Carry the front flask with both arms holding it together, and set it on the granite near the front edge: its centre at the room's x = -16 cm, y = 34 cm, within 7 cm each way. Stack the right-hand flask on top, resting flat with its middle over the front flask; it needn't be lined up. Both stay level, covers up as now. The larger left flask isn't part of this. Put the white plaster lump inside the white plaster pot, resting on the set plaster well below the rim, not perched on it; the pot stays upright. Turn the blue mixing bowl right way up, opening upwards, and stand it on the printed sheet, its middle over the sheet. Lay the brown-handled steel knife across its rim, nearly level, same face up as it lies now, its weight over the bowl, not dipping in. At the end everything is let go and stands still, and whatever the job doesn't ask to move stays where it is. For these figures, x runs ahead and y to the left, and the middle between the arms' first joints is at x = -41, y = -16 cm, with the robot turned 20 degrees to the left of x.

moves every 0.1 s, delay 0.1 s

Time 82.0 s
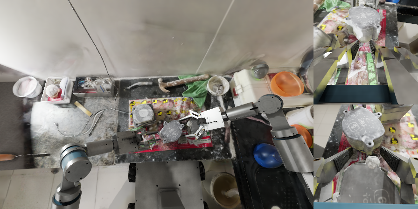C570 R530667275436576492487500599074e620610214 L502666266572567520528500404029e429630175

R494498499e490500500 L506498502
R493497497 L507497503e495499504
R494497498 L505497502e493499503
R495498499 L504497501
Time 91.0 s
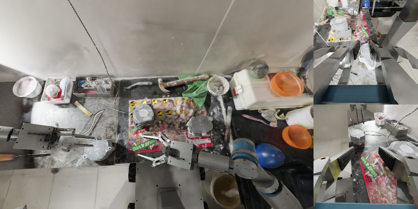C570 R483645254415550519522500597066e620625194 L433643258579561495494500400024e383605191

R568501513500500500491 L565500514501499500500
R567501513499500500494 L564500515
R568502513499500500491 L563500515501499500495
R568501513500500499494 L564500514500499500495e539510512
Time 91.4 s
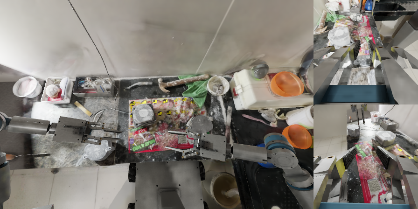C570 R515645261415549518521500598055e642623190 L464644265579561496496499400022e398612196

R567501513500500499491 L565500514500499499500e540508513
R567500513500500500494e529492487 L565500515501499499500
R566500512499500500491e526491488 L563500515500498500500
R566500512499500500494 L565499514
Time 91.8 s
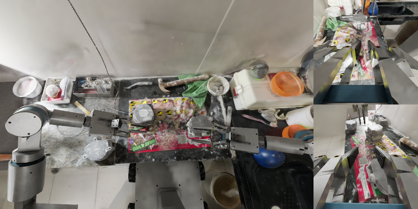C570 R544645267415550518520499598044e657619186 L491644272579561498498500400018e413614202

R566500513500500500491 L563500513501499500495
R565499512500500500494 L563499514501499500495
R549507510499501500493 L554506511500499500495
R532513508 L543513508
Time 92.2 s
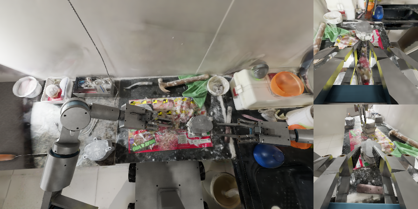C570 R568646272415550517519500598034e666615184 L515644278579561500500500400013e427613207

R512518505 L528518504
R497520503 L517520501
R496511502 L508511501e496500500
R498502500 L502502500e492500501
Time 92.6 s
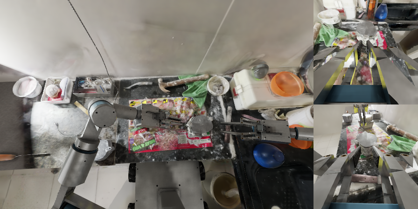C570 R576653275415550518521501598031e666614184 L529652280579561500501499400012e435612208

hold
hold
hold
R499508502 L501508501
R498516504 L502516502
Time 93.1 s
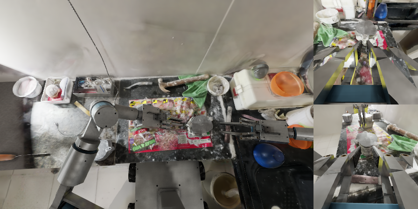C570 R575653275415550518521501598031e666615184 L529652280579561500501500400012e433612208

R496521502 L503521501
R496524501 L504524499
R494521500 L506521498e495500501
R493517500 L507517499e494498503
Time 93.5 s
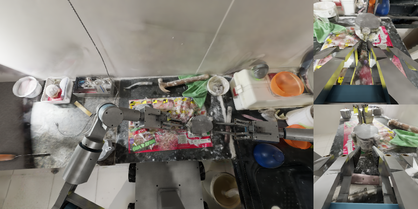C570 R575661276415550518521500598031e663617184 L530660281579561501501499400012e434613208

R493511501 L506512499
R492506501 L506506499
R493502501 L506502499
R494499501 L506499499
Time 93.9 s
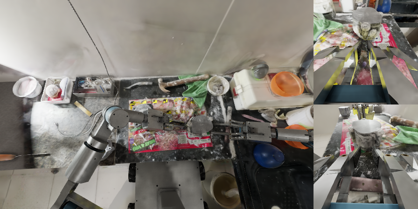C570 R571667276415550518521501598031e660618184 L533666280579561501501499400012e433612208

R493497501 L507497499e496496504
R492497501 L508497499e495496505
R494497501 L505497499
R496497501 L504497499
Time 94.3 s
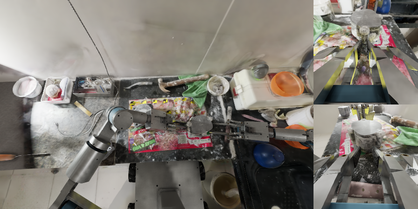C570 R569667277415550518521500598031e659618185 L536665280579561500501500400012e433612209

R497499500 L502499499
hold
hold
hold
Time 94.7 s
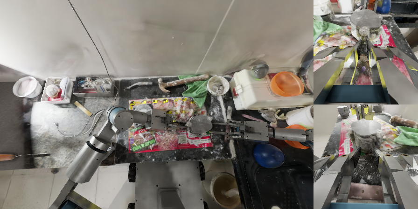C570 R569667277416551518521501598031e659618185 L536665280579562501501500400012e433612209

R498498500 L502498500
R497497500 L503497500
R496496500 L503497500
R496495500 L504496500
R496492500 L504493499e494496505
R496490500 L503491499e492495506
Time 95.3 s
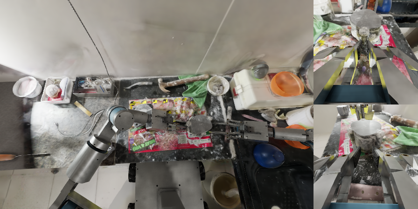C570 R568666277416552518522501598031e659618185 L536665280578563501501499400012e433611210

R496486500 L502487500
R497483500 L503483499
R497485500 L503485499
R497488499 L503489499
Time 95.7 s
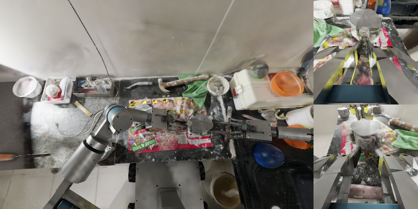C570 R568662277416552518522501598031e660617186 L536660280578563501502499400012e430610211

R497493499 L503493499
R497496500 L503496499
R497496500 L503497499
R497497499 L503497499
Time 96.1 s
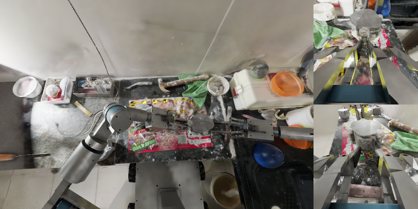C570 R568660277416552518522501598031e661617186 L536659280578563501502499400012e430610211

R497497499 L503497499
R497497500 L503497499
R497497500 L503497499
R497497499 L503498499
R491487497 L497488497
R484477495 L491477495
R478470493 L485470492
R473465491 L480467490500501499500
R464470487 L471471487
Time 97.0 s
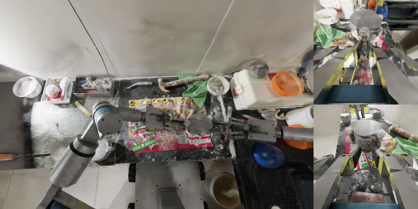C570 R562651275417552518522502597031e661617186 L530649278577563501502499400013e424610210

R458475485 L464476485
R451483482501500501500 L458484482
R447489481 L453490480500501499500
R445491480 L451493480
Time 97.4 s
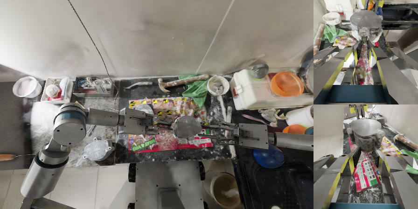C570 R544643269417552519523501597031e657618188 L512641272578563501502500400013e412611206

R444490480 L450493481
R444491482 L450494481
R443492484501500501500e464510506 L450495483500501499500
R443493485e461510506 L449496486
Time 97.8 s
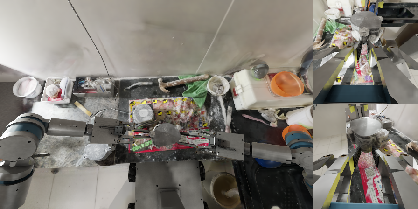C570 R524641261417552519523501597031e648621190 L493638265578563501501499400014e398612198

R442494486 L449498487
R442494489 L449499488500501499500e480496484
R441494490 L448499490e482495486
R441495491501500501500 L448500492
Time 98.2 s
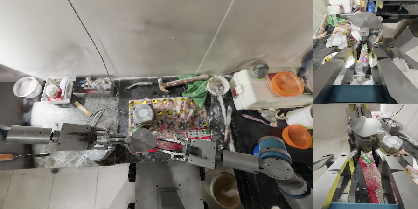C570 R498641255417553520524501597031e629624194 L466638259578563500500500400014e386610188

R441496492 L448501493499501499500
R441495492 L448501493
R441495492 L447500493
R441495492501500501500 L448500493500501500500
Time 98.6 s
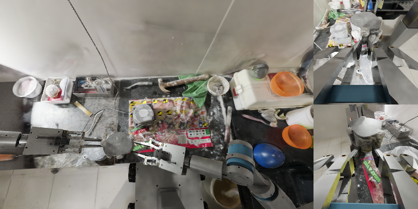C570 R474642252418553520524500597031e610623196 L442639256578562499500499400014e377605184

R443494492 L450500493
R451498493 L457503495e492490501
R458501495 L465507496e496493503
R469503496500500502500 L477508498
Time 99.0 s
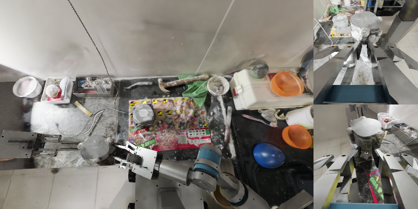C570 R453644249418553521524500597031e594619197 L421641253578563499499500400014e371600182

R479503497e492493506 L485507499
R488499498e498495508 L494504499
R495495499
R497494500 L502498499
